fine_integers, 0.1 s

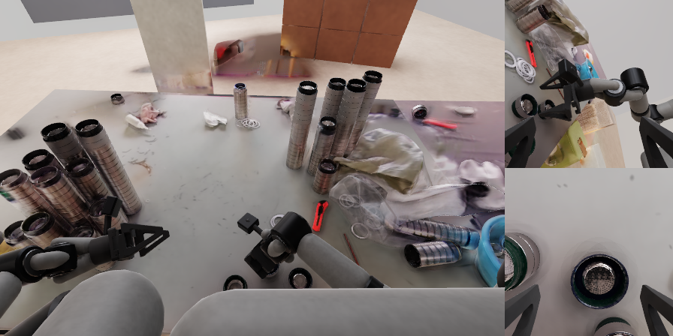R 372 31 95, 20 22 -95, 74 -67 0, 83. L 347 267 266, 33 -94 -3, -41 -18 89, 88. Base. Camera 64 62 771, 69 0 -72, 0 -100 0
37151,3063,9512,-27353,-12160,-4186,8262,34719,26746,26624,16331,-1027,6239,8755,0,0,0

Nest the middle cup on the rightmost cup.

37551,2537,9461,-27513,-11856,-4291,8374,34716,26750,26621,16335,-1029,6235,8822,0,0,-3
